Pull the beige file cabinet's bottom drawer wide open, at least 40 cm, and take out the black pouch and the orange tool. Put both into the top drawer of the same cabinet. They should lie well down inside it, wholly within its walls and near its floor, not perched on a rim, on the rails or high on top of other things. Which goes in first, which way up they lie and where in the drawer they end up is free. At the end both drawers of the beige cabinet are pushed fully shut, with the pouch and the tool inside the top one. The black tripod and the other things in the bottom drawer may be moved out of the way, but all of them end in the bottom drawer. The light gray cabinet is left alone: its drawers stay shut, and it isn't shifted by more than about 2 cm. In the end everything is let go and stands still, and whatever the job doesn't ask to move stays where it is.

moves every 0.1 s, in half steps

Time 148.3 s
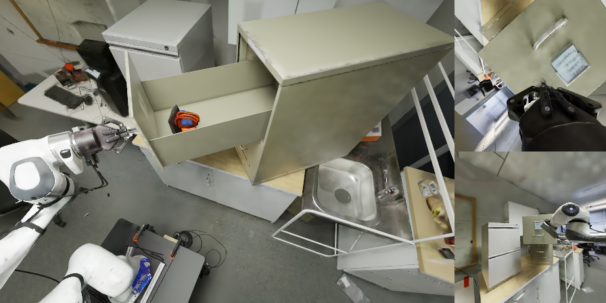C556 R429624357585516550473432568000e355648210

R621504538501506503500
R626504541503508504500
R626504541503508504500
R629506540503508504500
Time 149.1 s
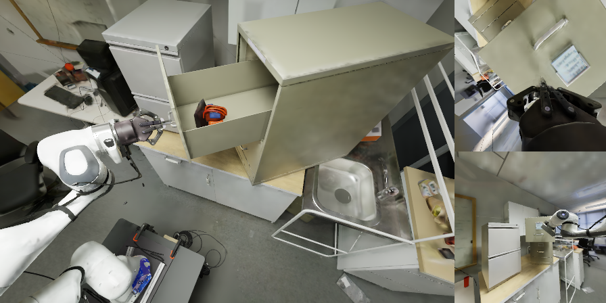C556 R455624366585517550473432568000e360638224

R628506542504508505500
R631506541504508505500
R631506541504506505500
R628506542504506505500
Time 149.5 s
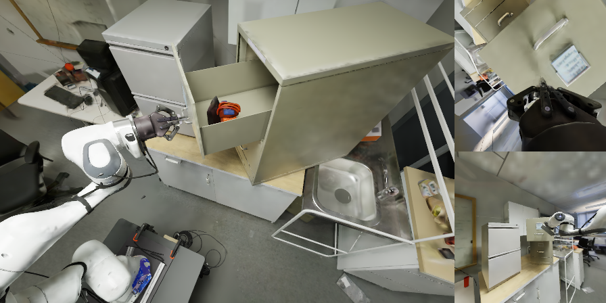C556 R469624371586517549474432569000e365634233

R631506541504506505500
R632506542504506505500
R630506543504506505500
R631506541504506505500
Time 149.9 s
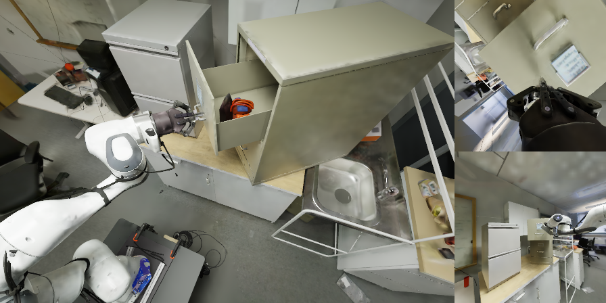C556 R482624375586517549474432569000e371631242

R632508542504506505500
R630508543503504502500
R632508542
R632508542503504502500
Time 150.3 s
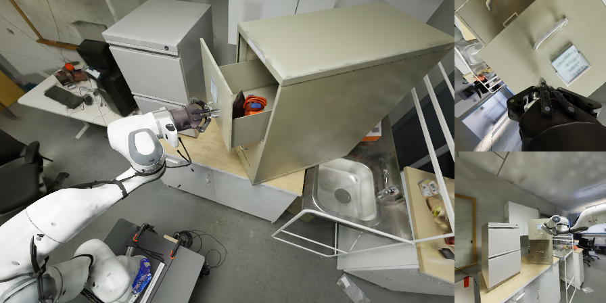C556 R496624380585517549474432568000e379629250

R630508543503506502500
R632508542503506504500
R632508542
R630508543
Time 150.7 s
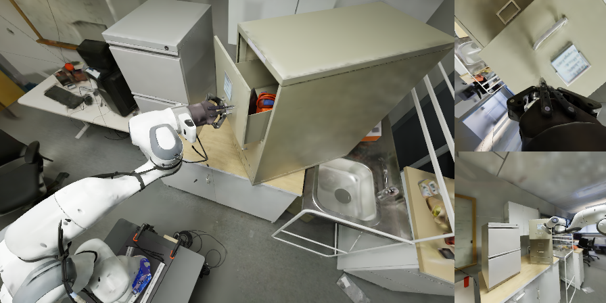C556 R509624384586517548475431568000e388629259

R631508541
R624508540
R616510538
R595510530
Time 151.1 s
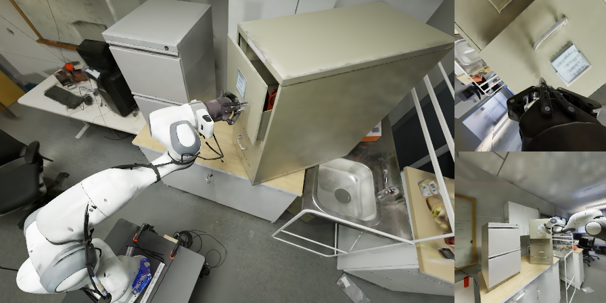C556 R522624389586517548476431568000e396631268

R584508526
R572506522
R564504520
R558504519
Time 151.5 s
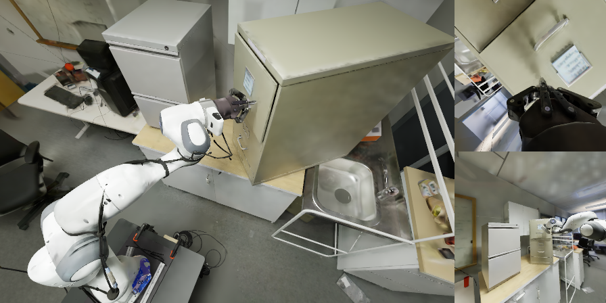C556 R529624391586518548476432569000e401633272

R555504517
R547504515
R545504514
R545504514
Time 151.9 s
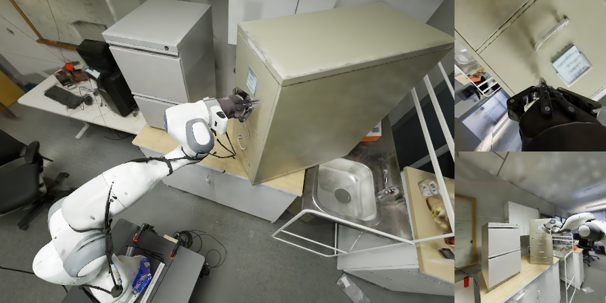C556 R531624392586518547476432569000e403633274

R500500500500500500500
hold
R490500497
R490500497
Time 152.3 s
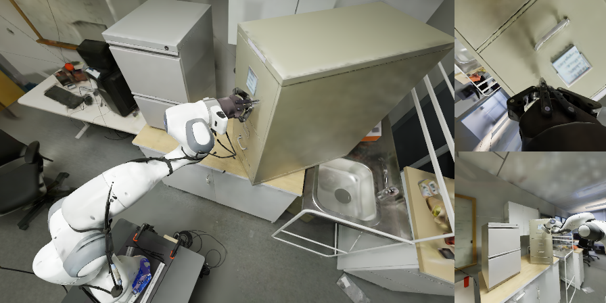C556 R531624392586518547475433570000e403633274

R490500497e494496494
R490500497
R490500497
R464496487
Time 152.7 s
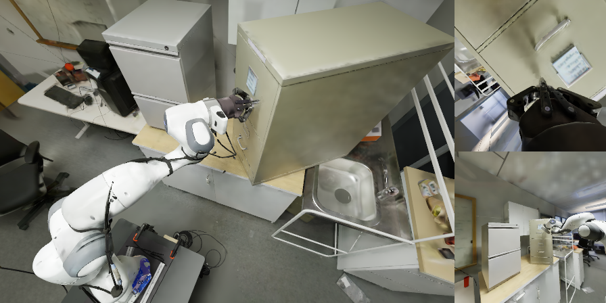C556 R531624392586517547475433570000e402633274

R437492478
R412488469503500502540
R402488466504502505540
R406492463504502505540
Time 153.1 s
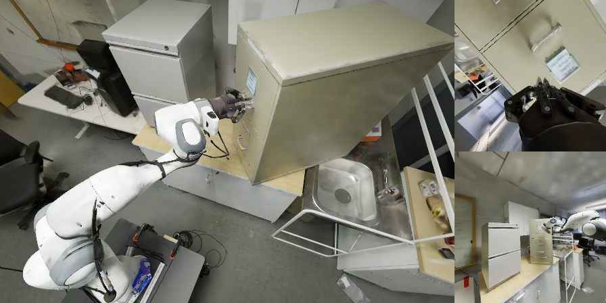C556 R523622390586516549473433569017e398631269

R419500464503504506532
R433504467503506506522
R453508474502506505513
R459506479502506505500
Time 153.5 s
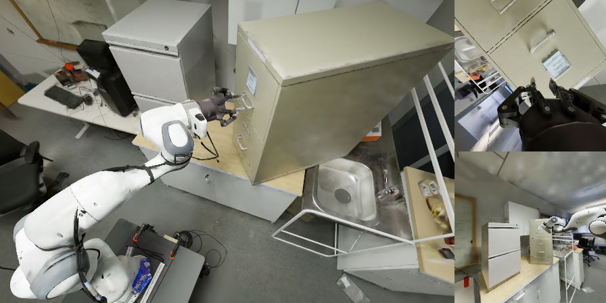C556 R515621387586516549473433569044e392630264

R464506482502506505500
R466504483504506505500
R465502485504506505500
R468500484504506505500
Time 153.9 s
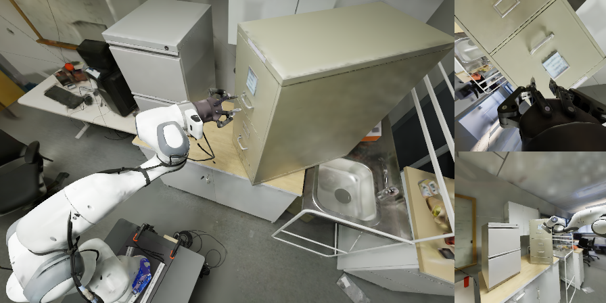C556 R512621386586517549473433569044e390629262

R468500484503506504500
R469500485503506504500
R475502488503504504500
R481502489503504504500
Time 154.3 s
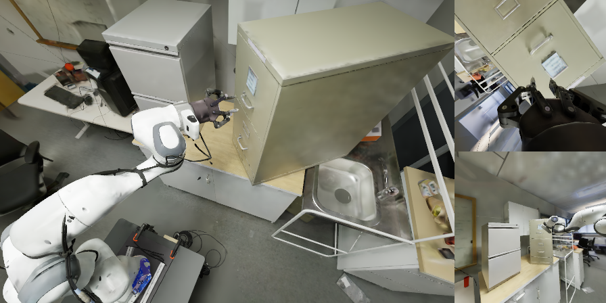C556 R510621385586517549473433570044e388629260

R484502491503506504500
R486502492503506504500
R488502493503506504500
R487500495
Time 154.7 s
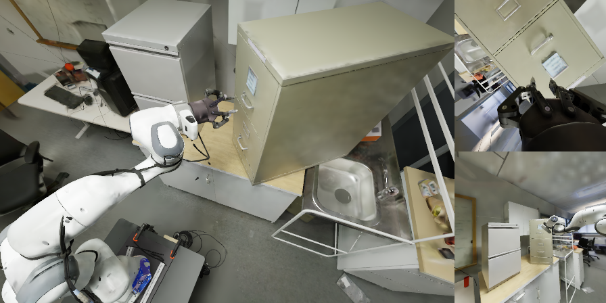C556 R509621384586517548475433570044e388629259

R491500495
R496500495
hold
hold
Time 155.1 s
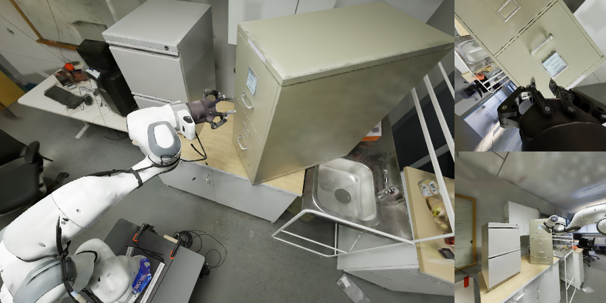C556 R507621384587518547476432569044e387629258

hold
hold
hold
hold
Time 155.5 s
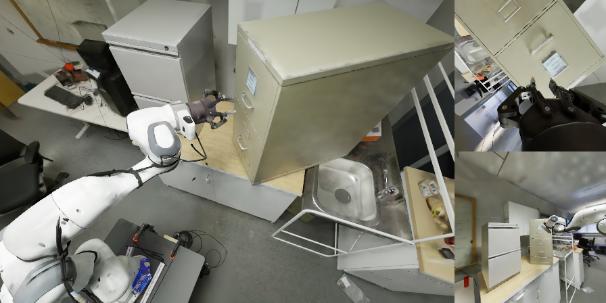C556 R507621383587518547476432569044e387629258

hold
hold
hold
hold
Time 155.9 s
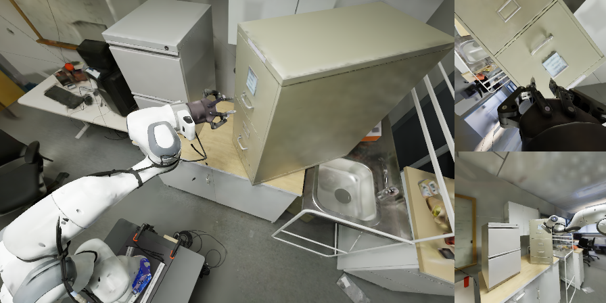C556 R507621383587518547476432569044e387629258

hold
hold
hold
hold
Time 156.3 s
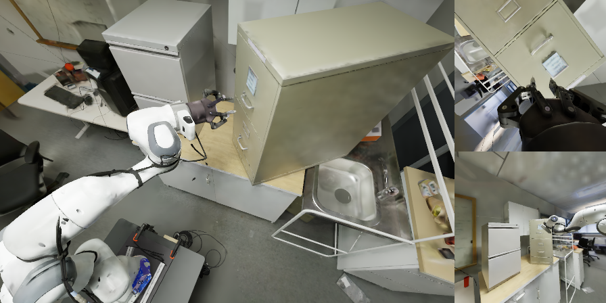C556 R507621383587518547476432569044e387629258

done
